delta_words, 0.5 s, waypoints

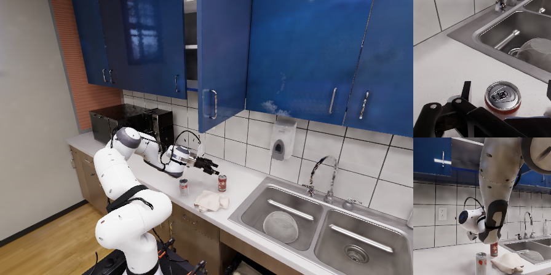R 76 701 1202, 91 41 2, 3 -1 -100, 87. Camera 856, 0 37 93, 100 0 0

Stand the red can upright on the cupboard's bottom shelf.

R left 1 down 20 near 1 tipleft 2 open 1
